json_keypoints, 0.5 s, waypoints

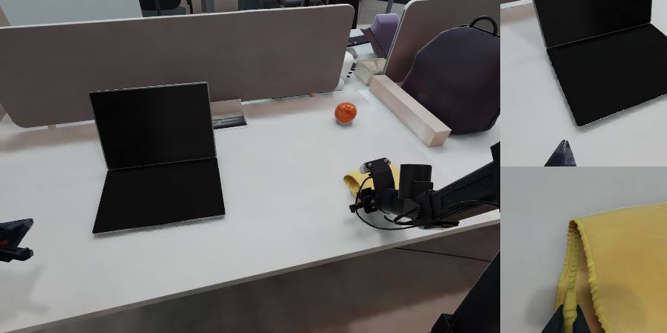R 398 -384 19, 78 7 -63, 9 -100 1, 9. L 362 351 176, 81 -39 -44, -42 -91 2, 0. Camera -31 31 605, 71 -17 -68, -24 -97 0
{"right": {"points": [304.9, -391.9, 94.6, 396.7, -369.5, 19.2, 399.3, -398.8, 19.4]}, "left": {"points": [265.1, 396.9, 229.4, 358.1, 341.5, 176.7, 366.5, 359.7, 176.3]}}

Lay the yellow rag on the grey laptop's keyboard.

{"right": {"points": [299.5, -353.3, 132.2, 387.1, -337.5, 51.1, 388.4, -357.5, 51.1]}, "left": {"points": [264.8, 396.8, 229.0, 357.8, 341.3, 176.4, 366.3, 359.4, 176.0]}}
